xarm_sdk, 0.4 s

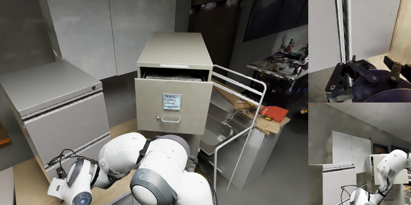R 604 293 281, 85 13 -51, -51 -8 -86, 88. Camera -144 264 1116, 69 -49 -54, -58 -82 0
arm.set_servo_cartesian([604.5, 293.2, 280.9, -120.8, -0.2, -81.4])
arm.set_gripper_position(850)

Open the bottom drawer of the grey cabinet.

arm.set_servo_cartesian([647.0, 299.1, 281.2, -120.9, -0.2, -81.4])
